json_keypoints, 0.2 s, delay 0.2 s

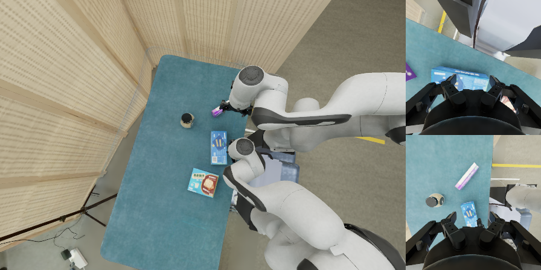R 324 -248 317, -2 2 -100, -100 0 2, 85. L 266 -75 119, -1 -1 -100, -36 93 0, 85. Camera 411 38 1092, 5 -18 -98, -98 -22 0
{"right": {"points": [326.6, -250.0, 436.8, 376.7, -248.0, 315.8, 271.7, -247.6, 317.8]}, "left": {"points": [267.3, -74.0, 239.4, 246.7, -25.9, 119.3, 284.8, -123.7, 119.5]}}

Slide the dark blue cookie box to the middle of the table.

{"left": {"points": [265.9, -104.8, 209.5, 249.9, -54.7, 89.5, 276.3, -156.3, 89.5]}}
